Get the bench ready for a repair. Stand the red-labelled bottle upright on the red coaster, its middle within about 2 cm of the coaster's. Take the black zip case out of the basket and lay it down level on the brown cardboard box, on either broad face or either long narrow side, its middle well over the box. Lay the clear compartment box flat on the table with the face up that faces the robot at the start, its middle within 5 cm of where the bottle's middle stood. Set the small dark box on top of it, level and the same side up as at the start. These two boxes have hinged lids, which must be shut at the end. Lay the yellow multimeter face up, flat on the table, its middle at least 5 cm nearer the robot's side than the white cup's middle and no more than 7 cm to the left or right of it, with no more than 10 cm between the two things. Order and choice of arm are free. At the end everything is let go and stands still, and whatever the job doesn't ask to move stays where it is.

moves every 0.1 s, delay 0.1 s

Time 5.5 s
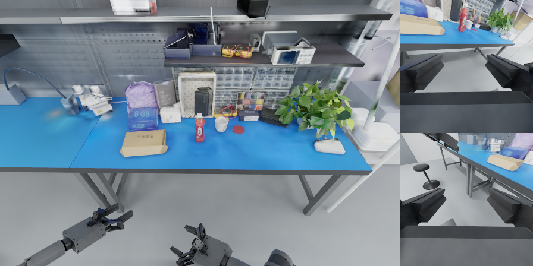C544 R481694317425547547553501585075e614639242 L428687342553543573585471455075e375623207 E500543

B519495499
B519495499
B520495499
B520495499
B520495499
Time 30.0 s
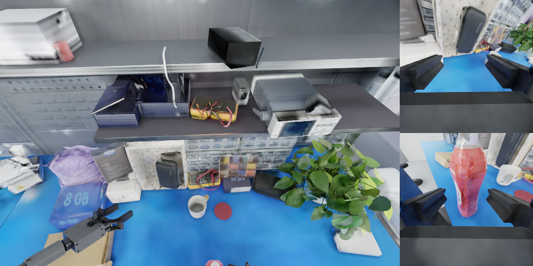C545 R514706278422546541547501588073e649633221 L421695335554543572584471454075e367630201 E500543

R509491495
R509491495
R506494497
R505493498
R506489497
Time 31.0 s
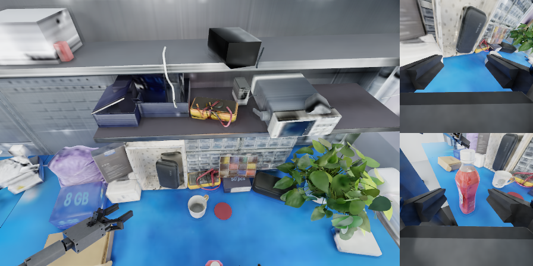C545 R521695274422547541547501588073e657625216 L421695335554543572584471454075e367630201 E500543

R504491498
R502497499
hold
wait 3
L505501502500500499500e503502502
L520503508499500496500e505508510
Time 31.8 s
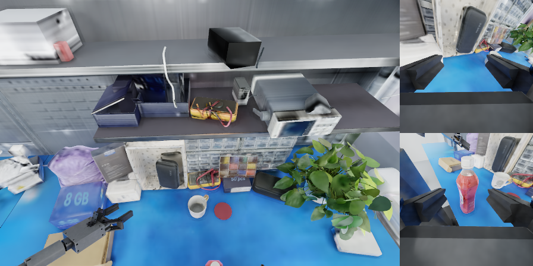C545 R523693273422547541547501588073e659623215 L421695335554543572584471454075e367631202 E500543

L541504516498500492500e506514522
L560504521497501490500e508520533
L576505525496503489500e511524544
L589504526495504489500e515525553
L596503523495505491500e518523560
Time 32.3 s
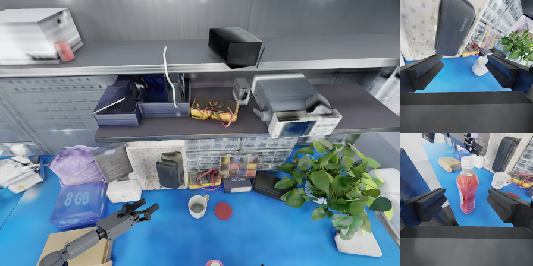C545 R523693273422547541547501588073e659623215 L451698344563538568576454455075e372639217 E500543

L600503521496506494500e521520567
L594503519496506496500e524514570
L589503518497506499500e527509573
L576504519499505503500e528502572
L564505521502504506500e529495569
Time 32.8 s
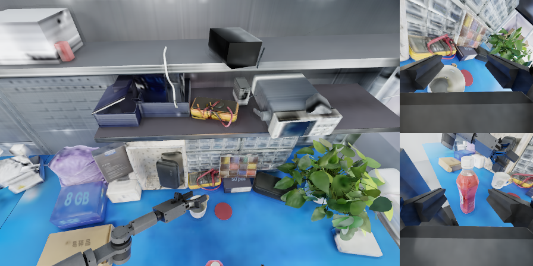C545 R523693273422547541547501588073e659623215 L500702354572538558568444452075e383647252 E500543

L548503531506502508500e530490566
L534500535508501509500e528485558
L524494539509499508500e525483551
L514491543510498507500e523482544
L508488540510498506500e519483535
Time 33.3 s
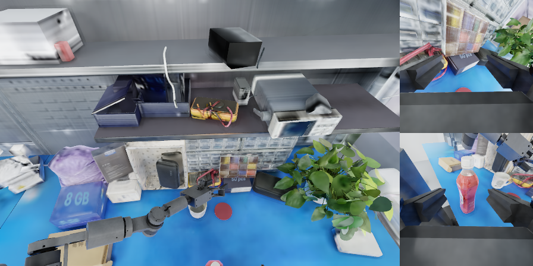C545 R523693273422547541547501588073e659623215 L520703371567542561574460446075e397642283 E500543

L504488531508498505500e514487525
L501492519505498503500e508492514
L501496508e503497505
L500499502
hold
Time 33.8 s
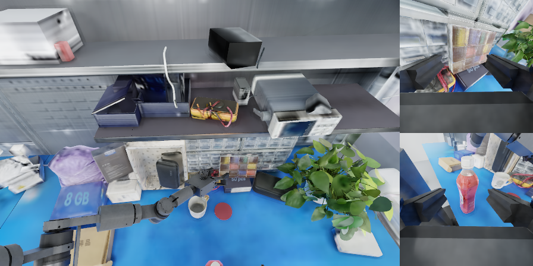C545 R523693273422547541547501588073e659623215 L522699382563540567578470445075e402637293 E500543

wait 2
R499504502502498498500e498503502
R499514510507494492500e497510513
R501524524513491485500e495518527
R507530544520489479500e493523539
R515529565525491475500e491524548
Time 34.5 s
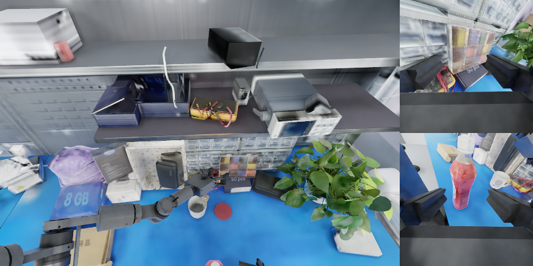C545 R523699278425552540539486591073e658627220 L522699382563540567578470445075e402637293 E500543

R521518587528495474500e489523553
R525501600530498475500e488519553
R526486598528502479500e489514549
R522478580522504484500e491509539
R513481550514503491500e494505524
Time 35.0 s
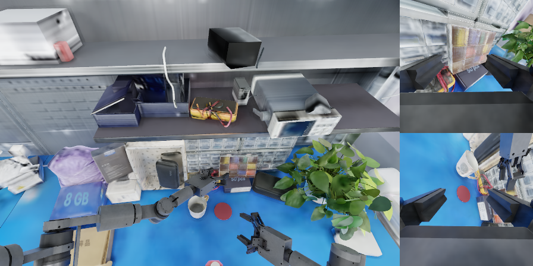C545 R535704326449556566512429569073e652638247 L522699382563540567578470445075e402637293 E500543

R504491519506501497500e498501509
R501498503
hold
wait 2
R505504507500502499500e499500504
R520514527503505496500e496502510
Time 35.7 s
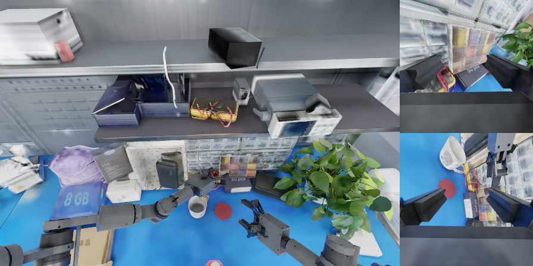C545 R538700335453552572509423563073e650639253 L522699382563540567578470445075e402637293 E500543

R537522549508509492500e492504516
R551522567513513489500e487506522
R557513575516514487500e485506525
R555501573517512488500e485505526
R548491564517509490500e488503523
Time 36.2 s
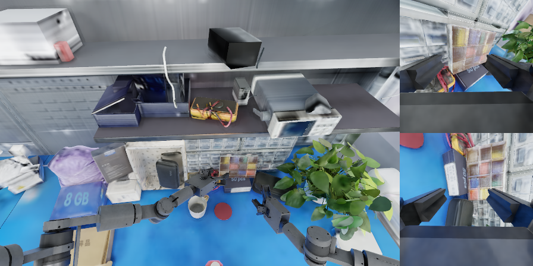C545 R562709365478542588507411544073e645641262 L522699382563540567578470445075e402637293 E500543

R535485551515506492500e489502519
R519489530509503496500e493501512
R507495510503501499500e497500505
R501498502
hold
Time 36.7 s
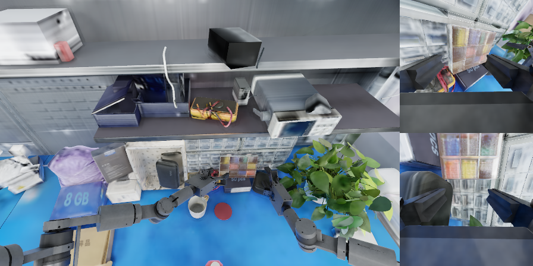C545 R575705383489528596502404528073e642642269 L522699382563540567578470445075e402637293 E500543

hold
hold
R499501505501500500467 L501503505500500500475
R498502511501500500467 L502506510500500500475
R498503513500500499476 L504505511500500500482
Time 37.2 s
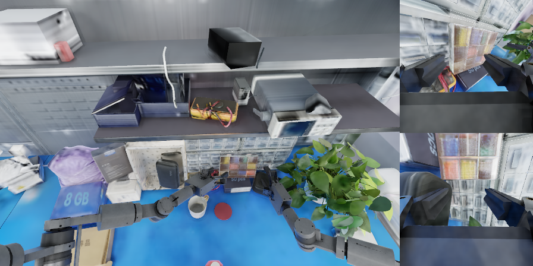C545 R575705385489527596502404527055e641642270 L521701384562540567578469446058e404636294 E500543

R497503513 L504506511
R497502512500500500505 L503506511
R498502512 L503505512
R498503512 L504505512
R498502511 L503505510
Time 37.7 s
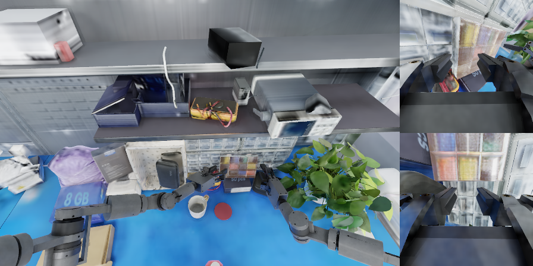C545 R574707391489527596501404527038e637642274 L523704390562540567578468447048e410632299 E500543

R496501507 L504503507
R495501504e499509500 L506501503e503505505
R495502502 L506502501
R494501501 L506500500
R495501500 L506499498
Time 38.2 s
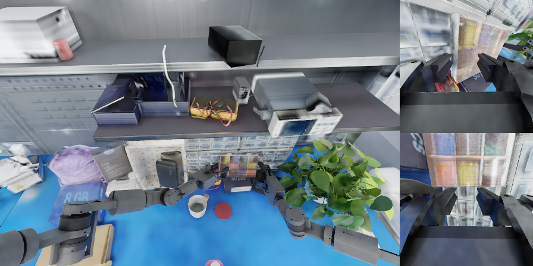C545 R571706394489527596501404527038e635643276 L525704392562540567578469446048e414629301 E500543

R495500499 L505499496
R494500499 L505499496e499503501
R495501500 L505499497
R497500499 L503498498
R497498498 L502498497e495506500
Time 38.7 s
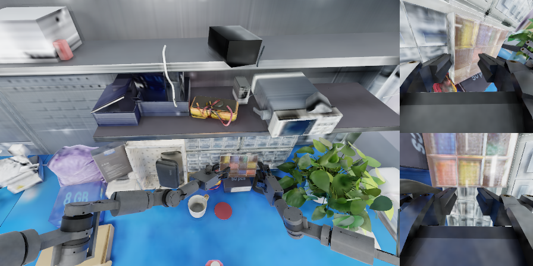C545 R571707394491527596500404527039e634643276 L526704392562540568579469447050e416629300 E500543

R498494496 L501494494
R498490493 L501490492
R498489491 L501489491
R499489492 L501490491
R498492494 L501492492
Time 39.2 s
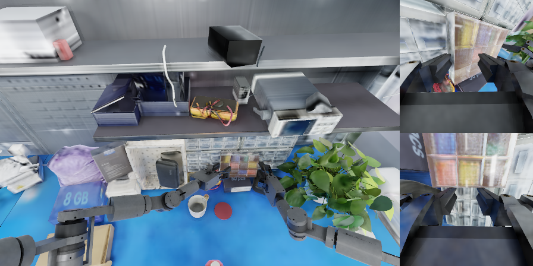C545 R571703392491527596501404527039e636643274 L526700389561540568579470446051e412632298 E500543

R498497497 L501497496e494503504
R498500499 L501500498e497501506
R498500500
R498500500 L502500499
R498500500
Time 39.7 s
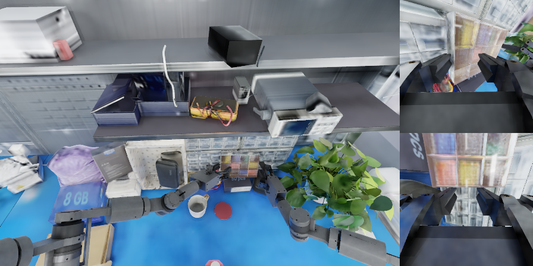C545 R571701390491527596500404527039e638642273 L526698388561540568579469447051e410633297 E500543

R498500500 L502500499
R498500500 L501500499
R498501499 L501500499
R498500500 L502500498
R498500500 L502500498
R498501500
R497500500
R498500499
hold
R493499497498499501500 L497499496499501500500
R488498494496499501500 L492498493497501500500
R486498492496500500500 L489498491496500500500
R486498492496500500500 L489498491495500499500
R486498492496499501500 L490499491495500499500
R486498492496499501500 L490498492496500500500e482498510
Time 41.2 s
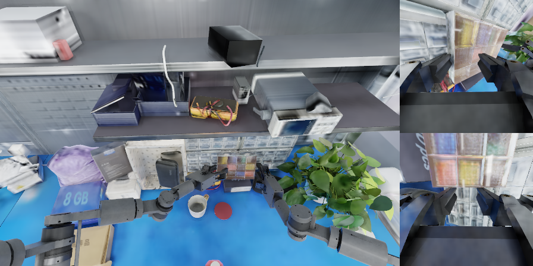C545 R566700387491533594501406534039e637643273 L521697385562544565579466449051e402635297 E500543

R487498492496500500500 L489498492496500500500e482496511
R486497492496500501500 L489497492496500500500
R486497492496499501500 L490497492496500500500
R487498493496499501500 L490497492496500500500
R486498493496500501500 L489498492496500500500
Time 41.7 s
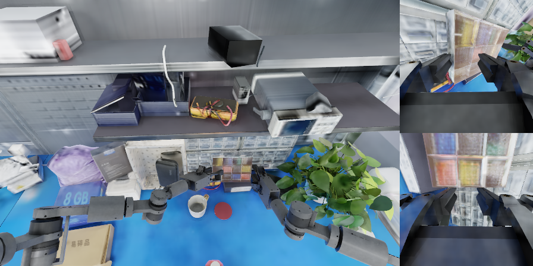C545 R560699383490540591501409540039e635643273 L515696381561549562579463452051e392634300 E500543

R486498492496500500500 L489498492496500500500
R486498492496499500500 L490498492496500500500
R486498492496499501500 L490498492496501499500
R486498492497499501500 L490497492496501499500
R486498492497500500500 L489498492496500500500
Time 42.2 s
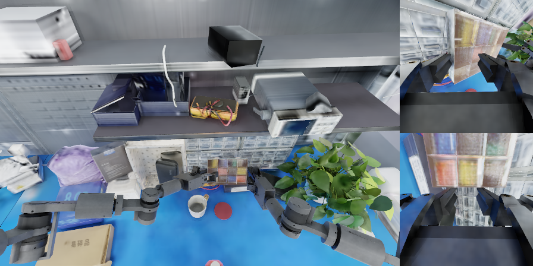C545 R554698379490547588501412547039e632644275 L509695377561553559579459455051e384632303 E500543

R486498492496500500500 L490498492496500500500
R485498492496499501500 L490498492496500500500
R485499492496499501500 L490497492496500500500
R486499492496499500500 L490498492496500500500
R486498493496499500500 L490499492496501500500
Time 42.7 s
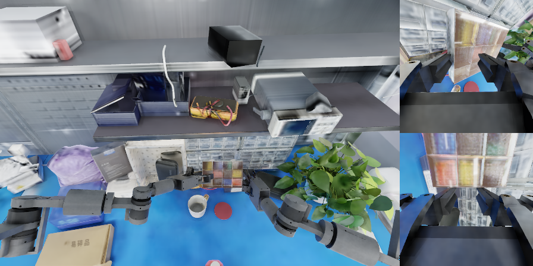C545 R548697375490553584501415553039e628645276 L503694373560558555580456459051e377629306 E500543

R486499492496500500500 L490499492497501499500
R486499492497500501500 L490498493497500499500
R485499492497499501500 L489499492496500500500
R486500492496499500500 L490499492496500500500
R486500492496499500500 L490499492497500500500
